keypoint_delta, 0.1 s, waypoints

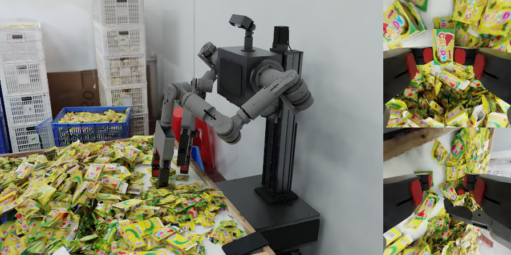R -41 805 1659, -12 73 -67, -10 -68 -72, 106. L -151 856 1587, -14 99 6, 23 10 -97, 25. Camera 883, 0 34 94, 100 0 0

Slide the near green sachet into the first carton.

R502510501500499499501498499 L499500499499499511504501493
